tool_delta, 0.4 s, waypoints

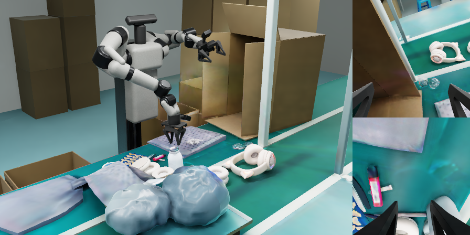R -6 721 1655, 4 100 -2, 82 -4 -57, 39. L 206 403 1999, 59 37 -72, -81 28 -52, 89. Camera 818, 0 34 94, 100 0 0

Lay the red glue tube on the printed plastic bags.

R490456505503500501499
